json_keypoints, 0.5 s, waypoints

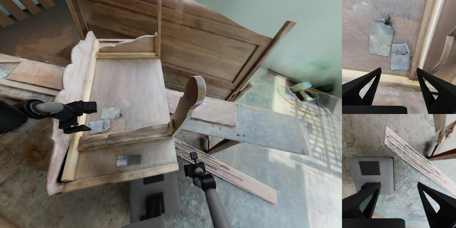R 180 -300 -177, 18 -1 -98, 0 -100 1, 89. L 487 229 112, 1 -18 -98, -99 -15 1, 85. Base. Camera 283 -90 586, 37 -15 -91, -16 -98 10
{"right": {"points": [158.8, -298.9, -58.8, 180.3, -245.7, -177.4, 180.4, -354.6, -176.3]}, "left": {"points": [485.7, 250.8, 230.2, 435.8, 221.4, 112.8, 539.2, 236.7, 111.5]}, "base": [0.0, 0.0, 0.000]}

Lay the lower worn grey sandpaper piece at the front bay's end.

{"right": {"points": [158.7, -299.1, -58.8, 180.1, -245.7, -177.4, 180.2, -354.6, -176.4]}, "left": {"points": [484.1, 246.8, 155.0, 434.5, 218.8, 37.2, 537.6, 234.8, 36.2]}}
